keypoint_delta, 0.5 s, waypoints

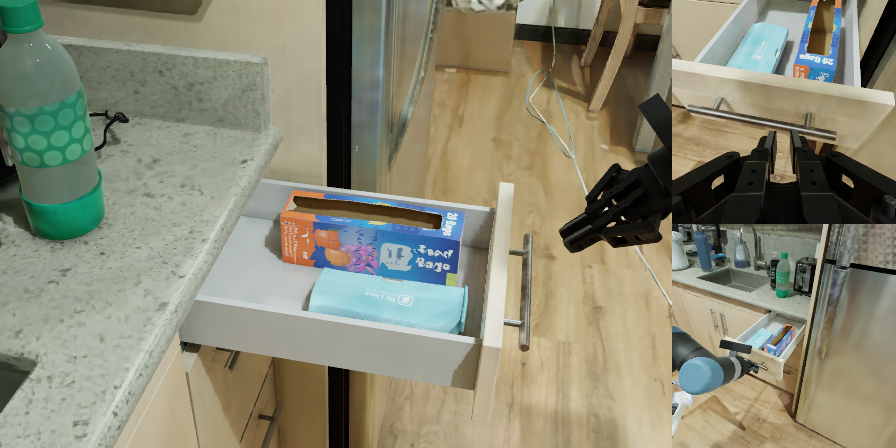R 286 545 707, -76 65 -1, -1 0 100, 14. Camera 511, 0 60 80, 100 0 0

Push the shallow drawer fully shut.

R491545500488484503487483494
